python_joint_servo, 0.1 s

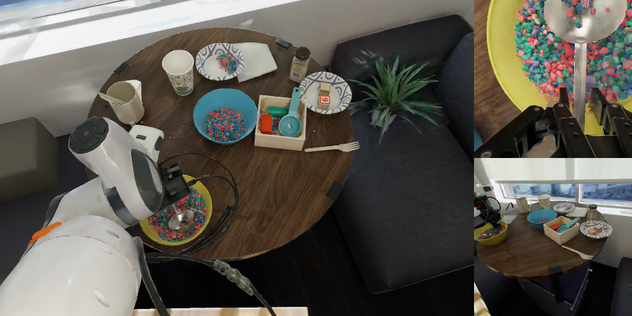R joints 8 -25 7 -163 -14 142 -3, 362 62 59, 11 -17 -98, -45 87 -20, 29. Camera 51 -113 861, 45 1 -89, 1 -100 0
arm.servo_j([0.134, -0.431, 0.130, -2.840, -0.241, 2.478, -0.046])
arm.gripper.move(0.029)

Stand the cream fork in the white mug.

arm.servo_j([0.145, -0.463, 0.123, -2.829, -0.226, 2.434, -0.063])
arm.gripper.move(0.030)
